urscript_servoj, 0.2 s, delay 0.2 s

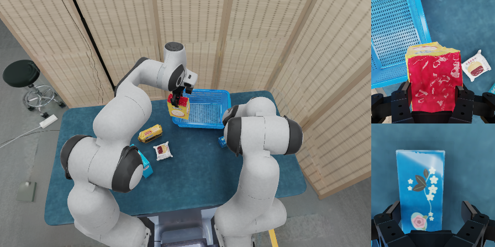R joints 6 21 -19 -136 17 155 -6, 481 -387 40, 0 0 -100, -93 -38 0, 76. L joints -24 10 -2 -102 -1 112 41, 548 -19 322, 0 -2 -100, -93 37 0, 48. Camera -94 -15 1181, 51 -3 -86, -7 -100 0
servoj([0.0985, 0.3654, -0.3395, -2.3815, 0.2986, 2.7102, -0.0972]) # right
rq_move(28) # right
servoj([-0.4199, 0.1674, -0.0280, -1.7837, -0.0155, 1.9540, 0.7183]) # left
rq_move(112) # left

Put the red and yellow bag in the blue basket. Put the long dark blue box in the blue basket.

servoj([0.0961, 0.3739, -0.3377, -2.3747, 0.3003, 2.7096, -0.0992]) # right
servoj([-0.4761, 0.3105, -0.0271, -1.6367, 0.0060, 1.9445, 0.4377]) # left
rq_move(229) # left
